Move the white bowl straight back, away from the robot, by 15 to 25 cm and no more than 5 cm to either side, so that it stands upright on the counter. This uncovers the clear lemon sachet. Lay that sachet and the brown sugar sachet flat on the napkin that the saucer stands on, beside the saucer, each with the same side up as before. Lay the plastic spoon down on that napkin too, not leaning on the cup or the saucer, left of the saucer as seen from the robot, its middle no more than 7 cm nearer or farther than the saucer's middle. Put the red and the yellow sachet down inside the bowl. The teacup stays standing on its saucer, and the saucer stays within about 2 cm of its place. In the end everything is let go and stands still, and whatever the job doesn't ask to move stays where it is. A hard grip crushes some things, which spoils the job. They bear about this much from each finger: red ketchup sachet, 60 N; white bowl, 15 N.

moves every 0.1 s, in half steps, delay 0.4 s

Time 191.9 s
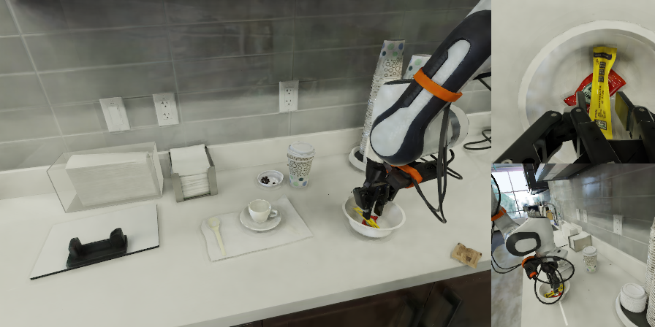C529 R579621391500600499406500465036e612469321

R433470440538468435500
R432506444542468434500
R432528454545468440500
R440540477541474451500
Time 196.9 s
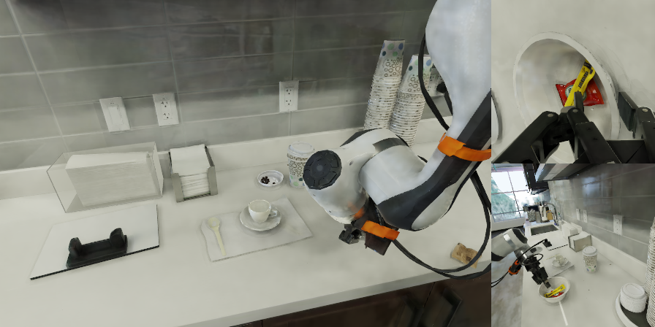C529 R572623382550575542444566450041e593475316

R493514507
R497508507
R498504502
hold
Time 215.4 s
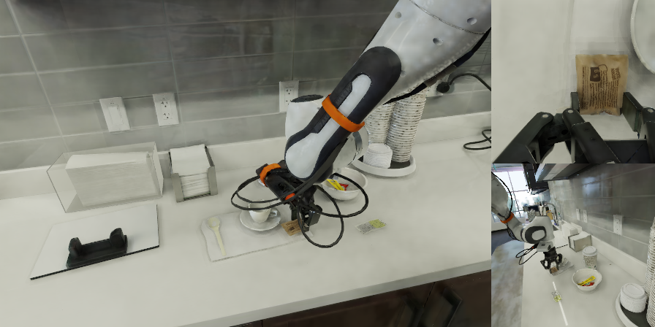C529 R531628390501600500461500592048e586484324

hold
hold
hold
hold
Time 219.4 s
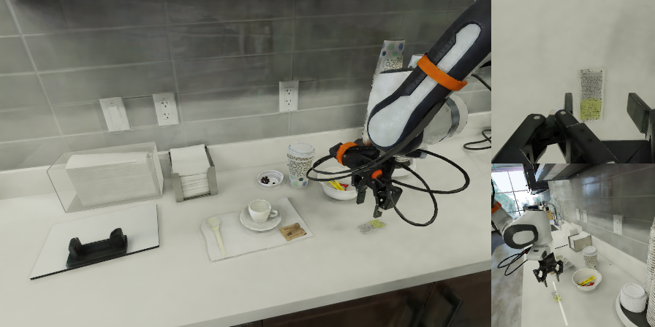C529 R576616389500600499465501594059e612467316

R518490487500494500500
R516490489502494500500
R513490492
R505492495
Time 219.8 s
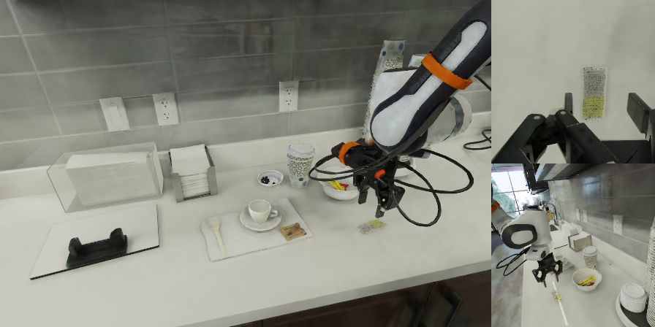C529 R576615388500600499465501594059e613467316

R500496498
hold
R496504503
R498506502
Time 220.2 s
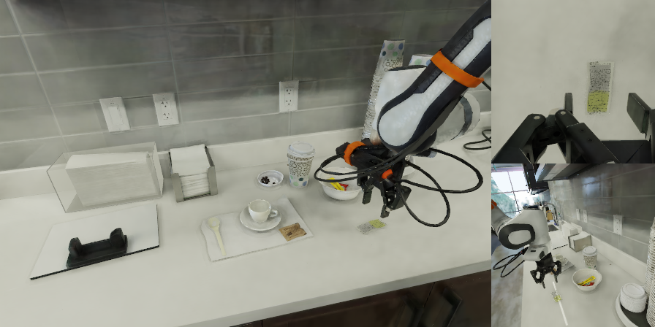C529 R579614387500600499463501593059e615466314

R498506502
R498506502
R498504502
R498504502
R498504502
R498504502
R499504504
R499502504
R499500504
R499498504
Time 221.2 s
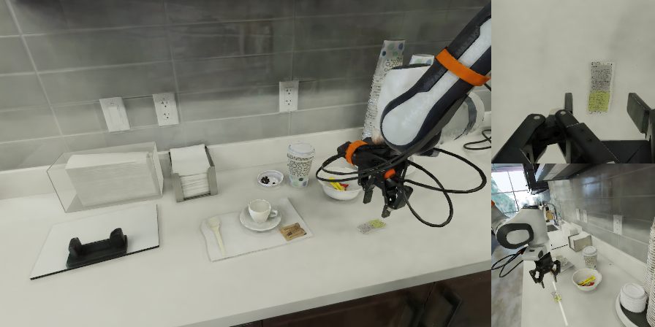C529 R579614386500600500462500593059e615465314

R499498504
hold
hold
hold
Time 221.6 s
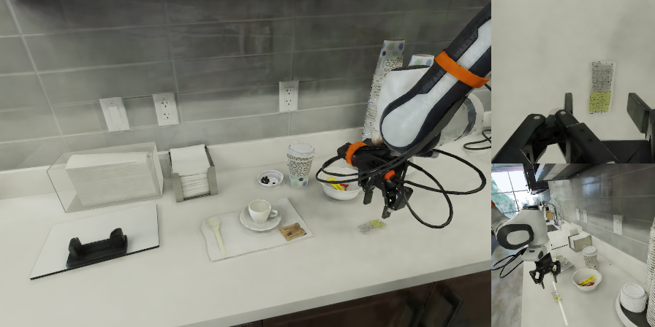C529 R579614386500600500462500593059e615466314

hold
R499514504
R498528511498504500500
R495552517
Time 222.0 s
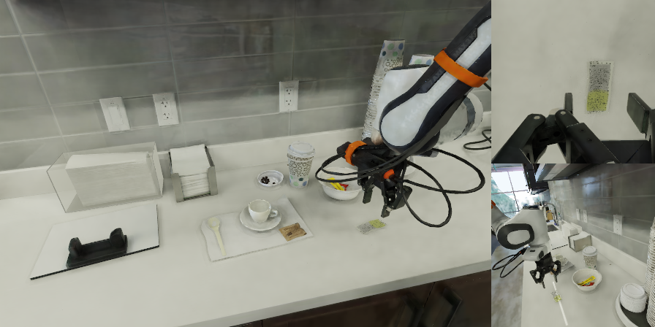C529 R579614387500600500462500593059e615466314

R493570521498506500500
R493576517
R492576513
R493562509
R495548507
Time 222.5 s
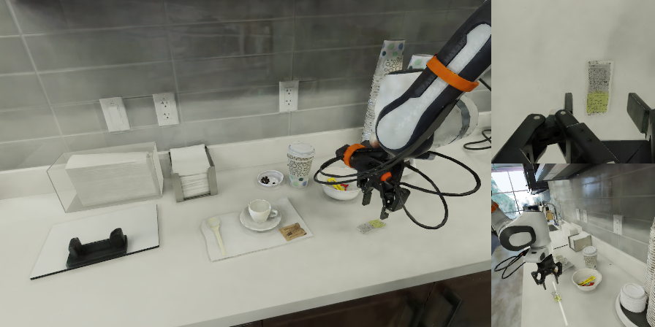C529 R579617388500600499464501593059e612467316

R495534507
R495524505
R494518503
R494514501
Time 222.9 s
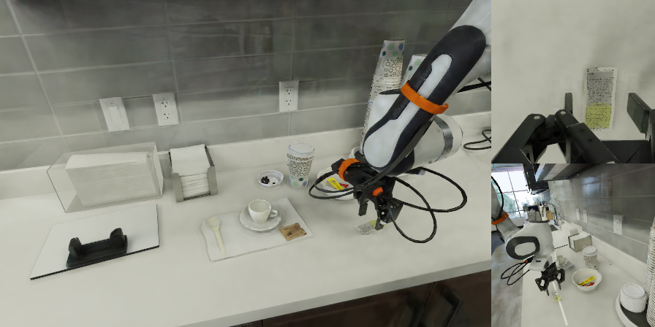C529 R579627389502600499465502594059e605472323

R494512501
R494512499
R494508499
R494506499
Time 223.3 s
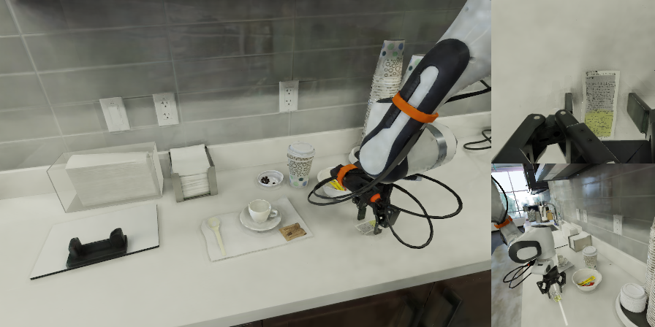C529 R579631390502600499465502594059e603475326

R496504499
R496504499
R496504499
R498504498
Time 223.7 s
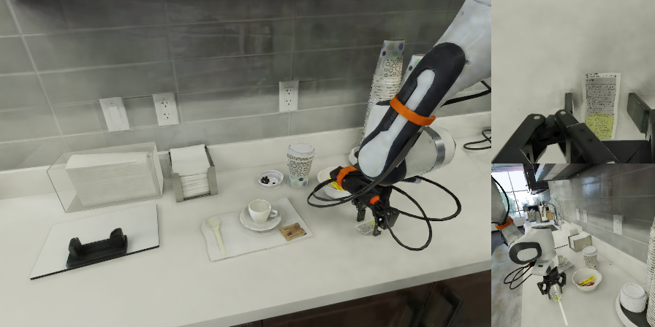C529 R578632390502600499465502594059e602476326

R498504498
R498504498
R499504496
R499504496
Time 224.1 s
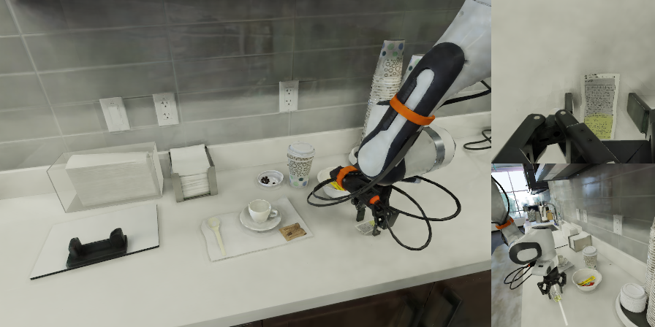C529 R578632390501600499465501594059e602476327

R499504496
R499504496
R499502496500500500495
R499500496500500500495
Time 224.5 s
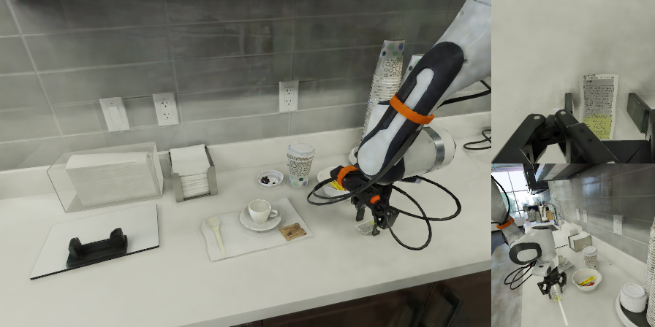C529 R578632391500600499465501594059e603476327

R501500496500500500492
R501500492
R503500491498500500492
R504496489498500500495
R504494489498500500492
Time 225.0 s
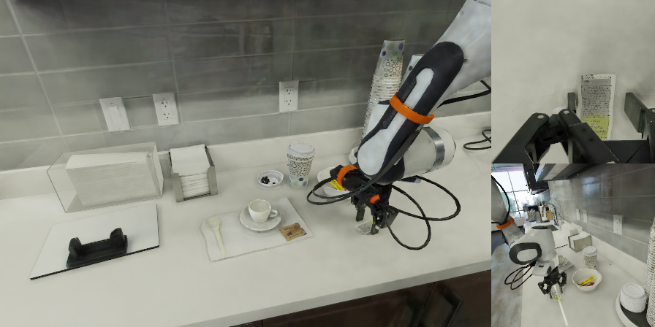C529 R578632391500600500465500594053e603476327

R504496489498500498495
R504496489498500498460
R504496489498500498460
R504496489498500498463
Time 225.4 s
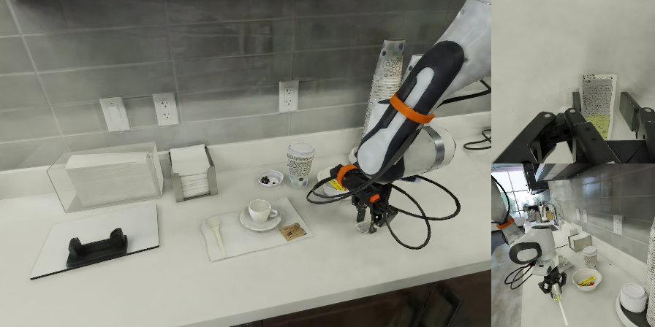C529 R578632391499600500465500594044e603476327

R506492487498500498466
R506476487498500498466
R506462487498500498466
R483430481
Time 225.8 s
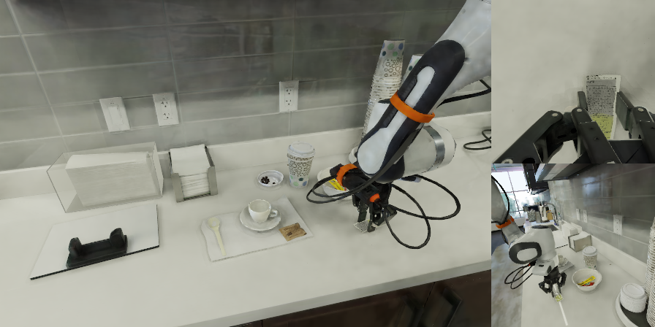C529 R577632391499600500465500594035e603475326

R459398474498502498490
R406406461498506498490
R364424449498512498490
R339454443498514498490
R329476445497514496490
R328490449497514494490
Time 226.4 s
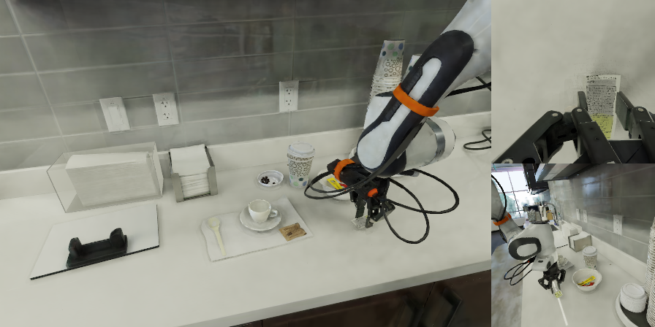C529 R573626391499600500464499593034e604473323

R327498457497514492490
R326500464497516492490
R325502468499516492490
R323502472499516492490
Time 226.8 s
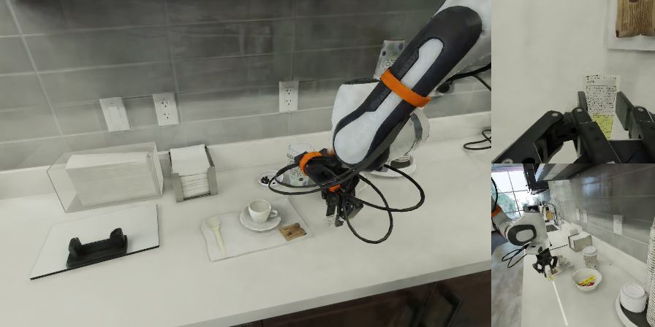C529 R549618383496600500468499595034e600472317

R322502474501516492490
R335502495501516492490
R346502513501516492490
R396518535501514492490
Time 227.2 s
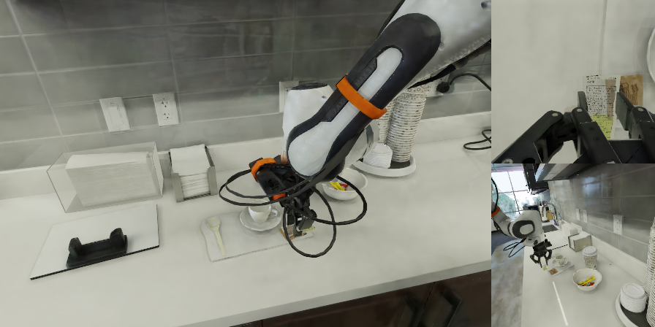C529 R521618375496600499472500596034e590477315

R437532547501512492490
R472544539501510492490
R490546528501508492490
R496536515501508494490
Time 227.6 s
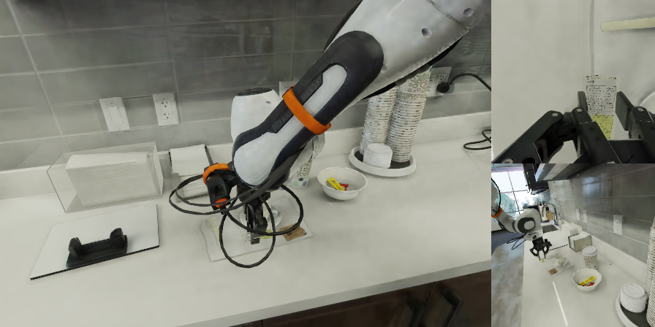C529 R497619372496600499477500597034e578486315

R497526507499506496490
R494508503500506498490
R494498503502506498490
R492490503502506498490
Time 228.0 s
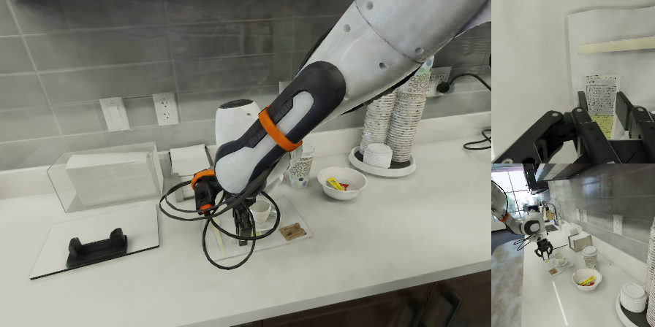C529 R492627377499600499479501598034e572495318

R494488503502506498490
R496488503502506498490
R498490500502506498490
R500492500
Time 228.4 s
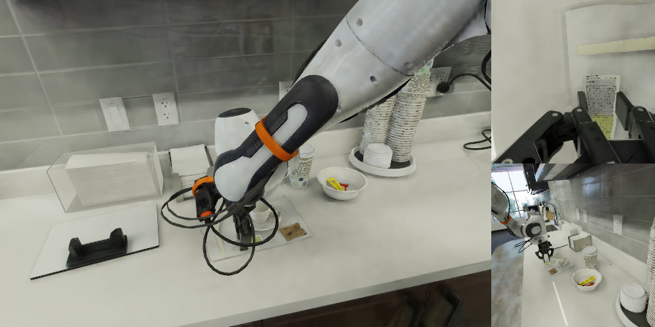C529 R492629377499600499479501598034e571497319

R502494500
R504494497
R504496499
R504496501
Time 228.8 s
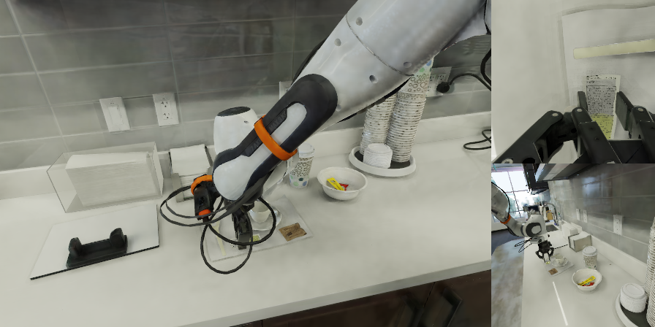C529 R491629377499600499481501598034e571497319

R505498503
R505498503
R504498501
hold
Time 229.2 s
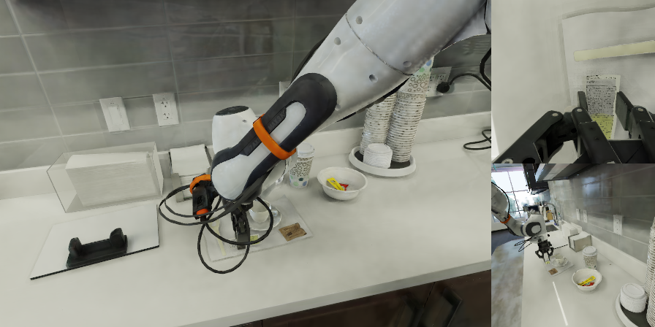C529 R491628377499600499482501598034e571497319

hold
hold
R502504500
R502510500
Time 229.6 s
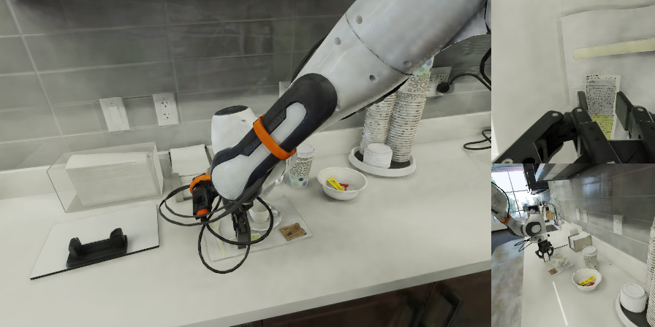C529 R491628377500600500482500598034e570497319

R502510500498500500514
R502510500498500500511
R502508500498500500511
R500508500500500502505
R500508500
R500506500
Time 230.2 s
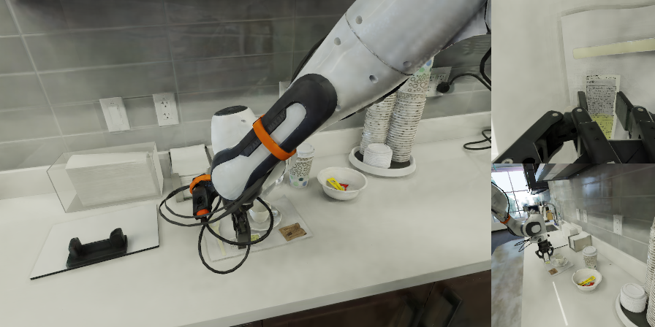C529 R491628377500600500482500598037e570497319

R500506500
R498504500
hold
hold
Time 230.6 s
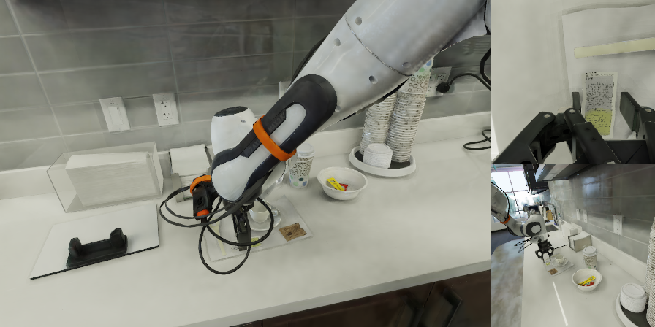C529 R491629377501600499482501598045e570497319

hold
hold
hold
R500482498
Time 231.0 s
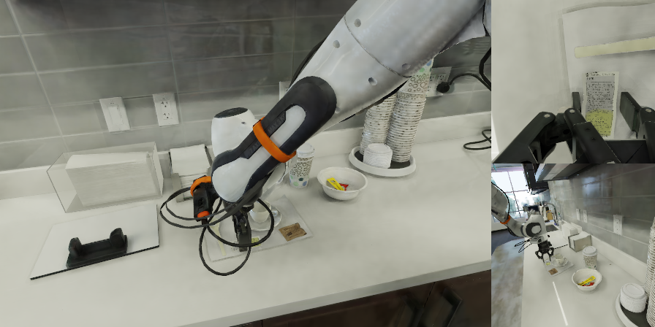C529 R491629377500600500482500598045e570498319

R500466498
R506420497
R513376496
R535342492
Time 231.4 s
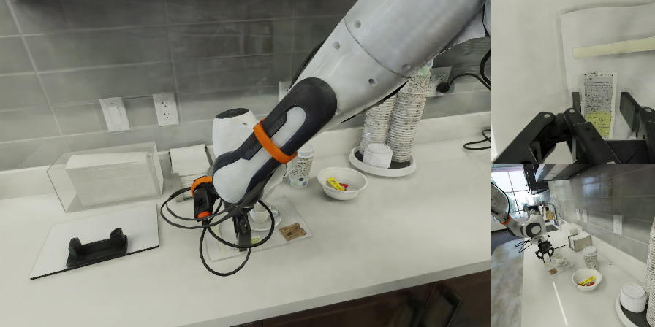C529 R491630377500600500482500598045e570497319

R561324488495500495500
R574340484497498492500
R578364481497498492500
R567406479499498492525
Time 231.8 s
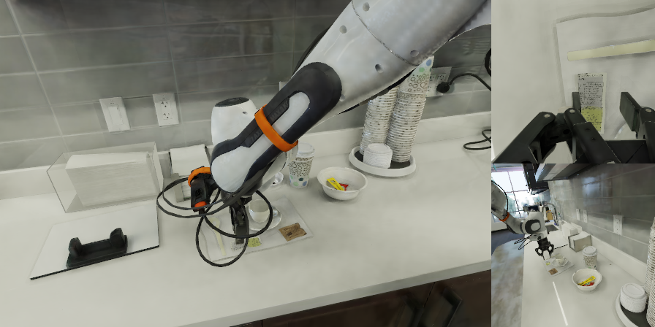C529 R489619379497600501482499598045e574492317

R558438480499498492525
R544468483499498492523
R532484485499498492514
R524490488499498492505
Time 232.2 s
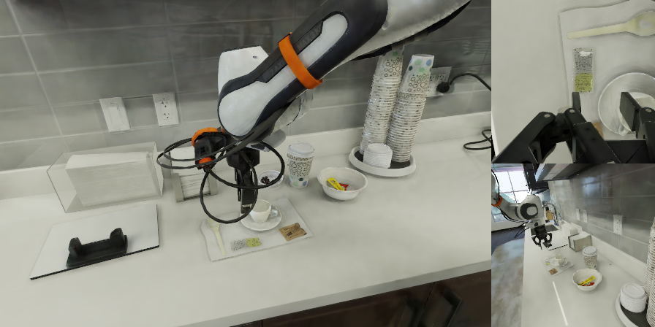C529 R495599379496600500483499599047e583482314

R521490491499498492500
R517488493499498494500
R513488494
R510490496
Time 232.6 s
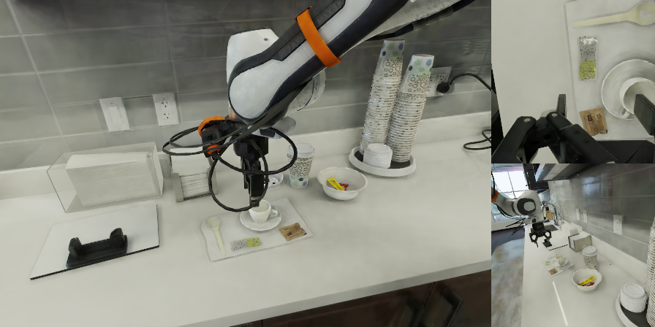C529 R499594377497600499483500599071e587477312

R506494497
R504498499
hold
hold
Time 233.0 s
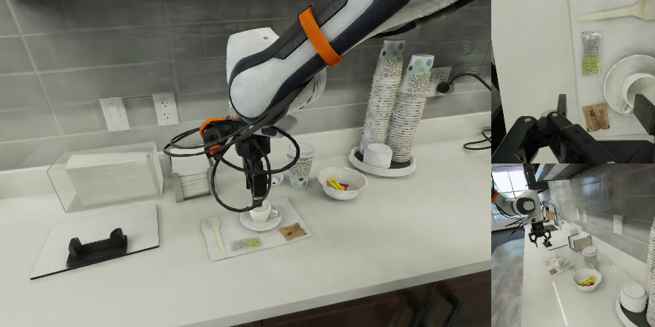C529 R501594377499600499482501598071e588477312

hold
hold
hold
hold
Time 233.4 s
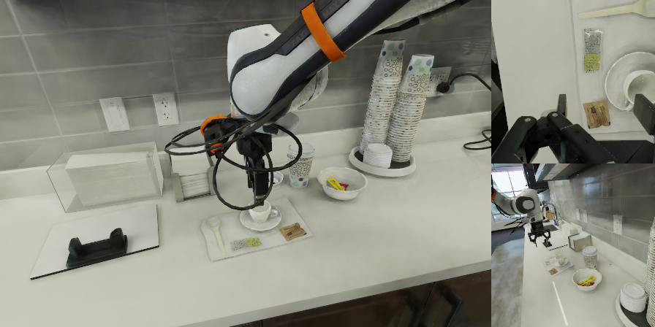C529 R502593376500600499482501598071e588476312

hold
hold
hold
hold
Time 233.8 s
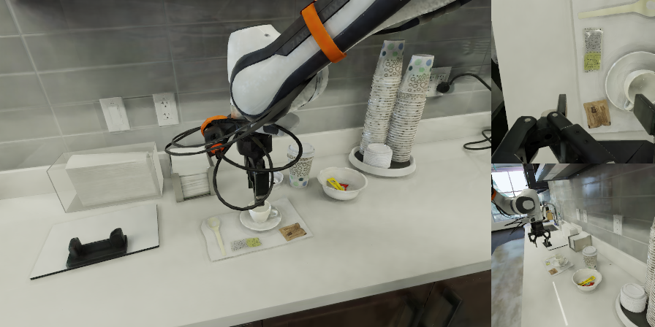C529 R502593376500600499482501598071e588476312

hold
hold
hold
hold
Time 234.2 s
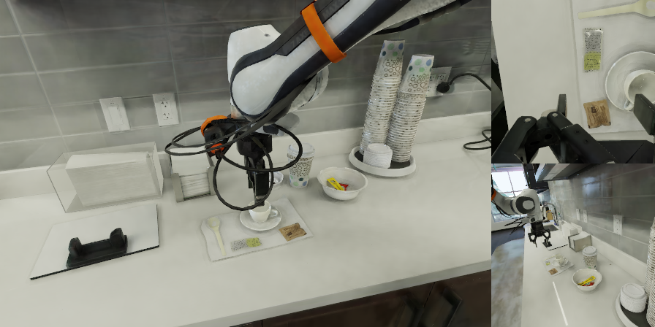C529 R502593376500600499482501598071e588476312

hold
hold
hold
hold
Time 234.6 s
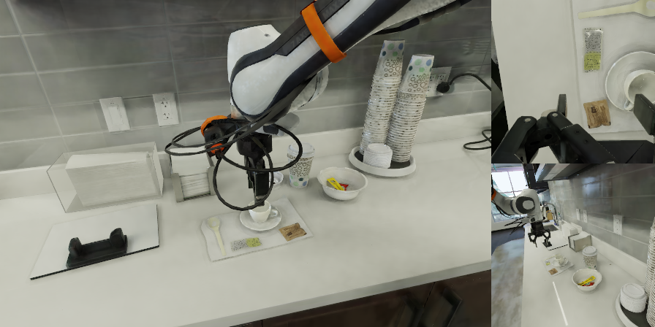C529 R502593376500600499482501598071e588476312

done
